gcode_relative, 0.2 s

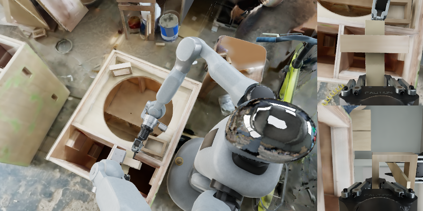R 374 186 841, 1 100 -1, 0 1 100, 15. L 360 261 884, 0 0 -100, -98 -18 0, 39. Camera 198 223 1875, 16 -32 -93, -90 -44 0

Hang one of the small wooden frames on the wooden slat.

T1 G91 G1 X-4.8 Y19.4 Z-1.5 A-0.1 B0.0 C0.2 S0.0
T2 G91 G1 X0.0 Y0.0 Z0.0 A0.0 B0.0 C0.0 S0.0
